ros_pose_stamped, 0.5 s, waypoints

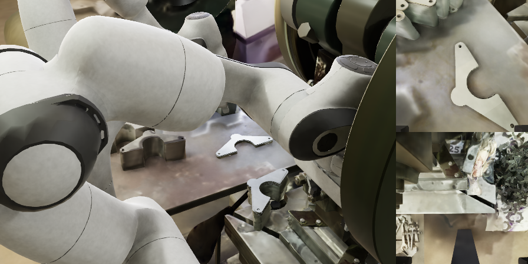R 334 -226 310, 1 1 -100, -2 -100 -1, 78. L 476 401 149, 26 -15 -95, -52 -85 0, 78. Camera -148 -672 906, 36 73 -58, 90 -45 -1
right_pose: {position: {x: 0.3340, y: -0.2264, z: 0.3100}, orientation: {x: -1.000, y: 0.008, z: -0.006, w: 0.004}}
right_gripper: {position: 0.0779}
left_pose: {position: {x: 0.4764, y: 0.4005, z: 0.1493}, orientation: {x: 0.952, y: -0.268, z: 0.146, w: 0.040}}
left_gripper: {position: 0.0779}

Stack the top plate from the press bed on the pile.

left_pose: {position: {x: 0.4783, y: 0.4016, z: 0.1489}, orientation: {x: 0.951, y: -0.267, z: 0.148, w: 0.041}}
left_gripper: {position: 0.0780}
